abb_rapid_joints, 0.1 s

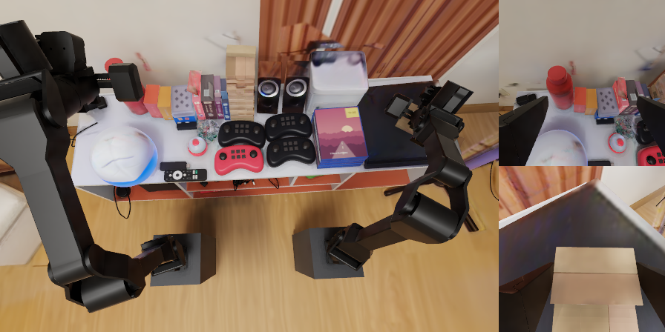R joints -35 99 62 -7 2 -2, 378 -497 106, 56 -43 -71, -57 -82 5, 70. L joints 16 79 100 -61 13 11, 355 288 370, 78 -2 -63, -2 -100 0, 85. Camera 12 13 810, 31 -1 -95, -4 -100 -1
T_ROB_R: MoveAbsJ [-34.7,99.5,61.5,-7.0,2.0,-1.9], vmax, fine, tool0;
T_ROB_R: g_MoveTo 70.4;
T_ROB_L: MoveAbsJ [15.7,79.2,100.3,-61.3,13.1,10.6], vmax, fine, tool0;
T_ROB_L: g_MoveTo 84.8;

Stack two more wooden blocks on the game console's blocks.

T_ROB_R: MoveAbsJ [-34.7,99.6,61.3,-6.6,2.0,-1.9], vmax, fine, tool0;
T_ROB_R: g_MoveTo 85.7;
